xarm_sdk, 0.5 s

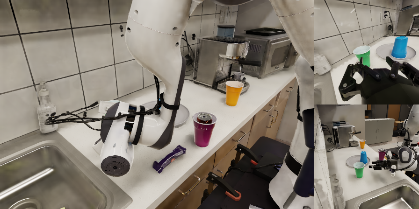R 591 119 235, 75 -64 -17, -66 -73 -17, 86. Camera 5 545 654, 61 -65 -46, -73 -69 0
arm.set_servo_cartesian([591.0, 119.0, 235.4, -134.4, -75.9, -87.1])
arm.set_gripper_position(847)

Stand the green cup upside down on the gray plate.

arm.set_servo_cartesian([614.7, 133.8, 210.5, -165.6, -77.0, -47.6])
arm.set_gripper_position(850)
